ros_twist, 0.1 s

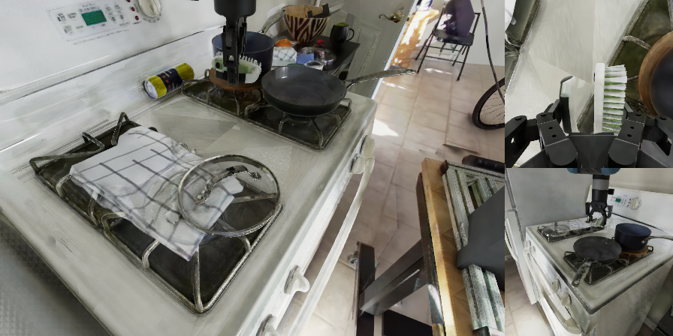R 646 106 136, 1 0 -100, 45 -89 0, 63. Camera 339 515 362, 37 -59 -71, -83 -56 3

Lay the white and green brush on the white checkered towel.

twist: {linear: {x: 0.058, y: 0.296, z: -0.057}, angular: {x: -0.02, y: 0.01, z: 0.21}}
gripper: {position: 0.023}
